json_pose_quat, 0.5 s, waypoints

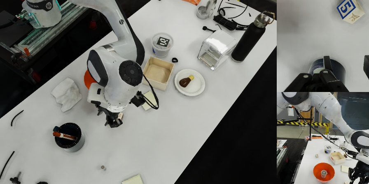R 618 -285 127, -27 -21 -94, 93 -30 -20, 44. Camera 886 -445 903, -26 38 -89, 82 57 1
{"arm": {"position": [0.618, -0.285, 0.127], "rotation": [0.005, 0.786, 0.593, -0.172], "gripper": 0.044}}

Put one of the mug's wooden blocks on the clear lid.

{"arm": {"position": [0.630, -0.214, 0.056], "rotation": [-0.001, 0.639, 0.769, -0.002], "gripper": 0.046}}
